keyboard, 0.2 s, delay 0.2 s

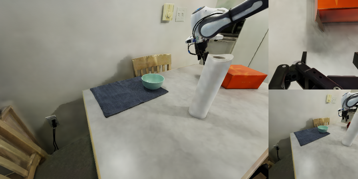R 503 237 787, 41 90 12, -3 14 -99, 85. Camera 373, -1 51 86, 100 2 0

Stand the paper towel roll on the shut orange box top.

> a22 r23 s37 e1 j2 z3
